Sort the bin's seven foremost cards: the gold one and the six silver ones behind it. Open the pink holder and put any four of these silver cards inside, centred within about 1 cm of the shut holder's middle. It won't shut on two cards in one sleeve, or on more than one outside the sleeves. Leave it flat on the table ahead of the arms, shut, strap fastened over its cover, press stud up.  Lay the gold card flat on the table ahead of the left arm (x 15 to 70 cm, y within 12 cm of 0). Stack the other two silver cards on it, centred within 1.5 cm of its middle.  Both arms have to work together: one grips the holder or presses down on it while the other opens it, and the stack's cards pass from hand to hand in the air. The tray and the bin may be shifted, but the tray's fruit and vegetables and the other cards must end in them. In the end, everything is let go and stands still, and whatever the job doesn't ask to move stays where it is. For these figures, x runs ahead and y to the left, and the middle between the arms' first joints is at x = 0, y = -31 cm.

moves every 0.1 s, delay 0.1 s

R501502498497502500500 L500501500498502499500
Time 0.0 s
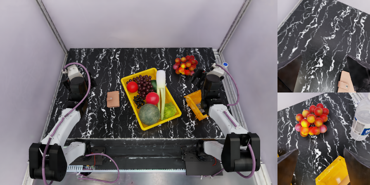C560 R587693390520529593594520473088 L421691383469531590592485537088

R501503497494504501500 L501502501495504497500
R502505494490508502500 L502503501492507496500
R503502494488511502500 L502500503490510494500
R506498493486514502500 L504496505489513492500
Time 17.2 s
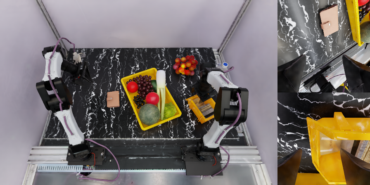C560 R588728375521597511544501410074 L426701385558581510581443489072

R501510504
R501509502
R501509501498501498500
R500509500498501498500
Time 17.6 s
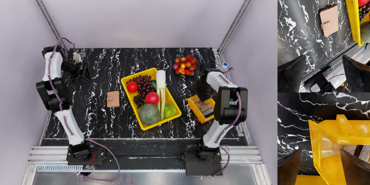C560 R588729376521597512544502410074 L426701385558581510581443489072

R500508500
R500505500
R500502500
hold
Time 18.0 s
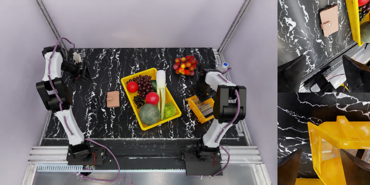C560 R588732376522597510543500410074 L426701385558581510581443489072

hold
hold
hold
R500503497
R500506495
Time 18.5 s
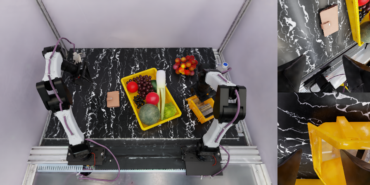C560 R588732376523597510543500410074 L426701385558581510581443489072

R501508494
R501507496500500501500
R501504499
R502503501
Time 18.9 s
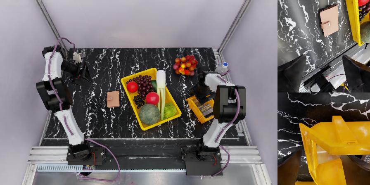C560 R588735374523597508543498410074 L426701385558581510581443489072

R501503501
R501504501
R501504502
R501505501
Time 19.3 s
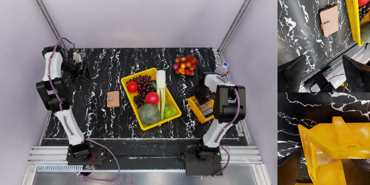C560 R588736374523597509543499410074 L426701385558581510581443489072

R501504501
R500502500
hold
hold
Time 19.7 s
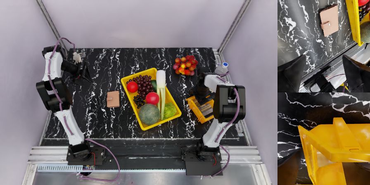C560 R588736374523597510543499410074 L426701385558581510581443489072

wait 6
R499501502
R499501504
R498500505
R497500507
R496499508
R496499510
R496499510
R497499510
R497499509
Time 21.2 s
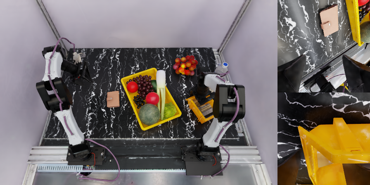C560 R588737374523597508543498410074 L426701385558581510581443489072

R497498509
R497498510
R497498510
R497498510
R497498510
R497498509
R497498510
R497498509
R497498510
R497498510
R497498511
R496498512
R495497513
R495497515
R495497515
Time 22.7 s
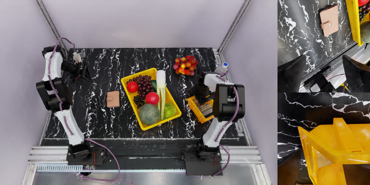C560 R588737374523597507543497410075 L426701385558581510581443489072

R495496514
R495496514504500500500
R495496515504500500500
R495496514504500501500
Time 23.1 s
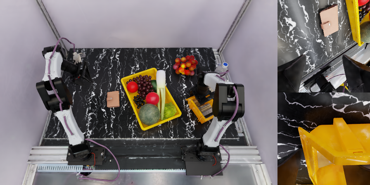C560 R588737374523597506543495410075 L426701385558581510581443489072

R496496514504500501500
R496496513505501501500
R497496511504501501500
R498497507504501501500
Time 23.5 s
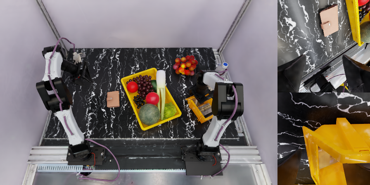C560 R587736376523597507543496410075 L426701385558581510581443489072

R499498505
R500499503
R500499502
R501499502
R501499502
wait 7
R500499503
R499499505
R498498507
R497498508
R497498510
